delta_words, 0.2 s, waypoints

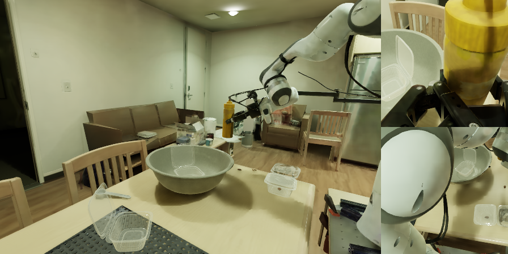R 202 197 1002, -88 43 18, 21 2 98, 54. Camera 463, 0 23 97, 100 -2 0

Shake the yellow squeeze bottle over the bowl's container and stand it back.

R right 3 up 3 away 3 tipaway 1 cw 2 close 39
